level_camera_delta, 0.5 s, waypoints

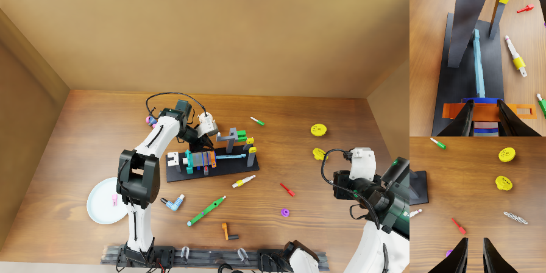R 388 587 198, 8 78 62, 100 -6 -6, 16. L 24 766 380, 74 66 -12, 13 -31 -94, 22. Camera 895, 0 87 49, 100 0 0

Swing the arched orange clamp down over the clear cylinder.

R500500500500500500501 L493505498498500499488
